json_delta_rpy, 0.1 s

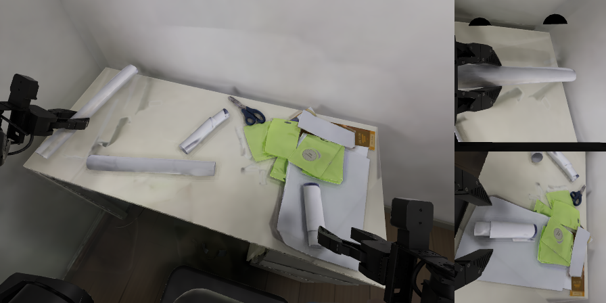R 318 -194 128, 44 29 -85, 28 -94 -18, 81. L 446 626 109, 65 2 -76, -17 -97 -16, 39. Camera 143 28 701, 48 14 -87, 29 -96 0

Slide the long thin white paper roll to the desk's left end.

{"right": {"position": {"x": -2.3, "y": -0.1, "z": -1.9}, "rotation": {"roll": 0.4, "pitch": 0.1, "yaw": -0.4}, "grip": 0.76}, "left": {"position": {"x": 0.5, "y": 16.3, "z": -9.9}, "rotation": {"roll": -0.3, "pitch": -0.1, "yaw": 2.2}, "grip": 0.32}}
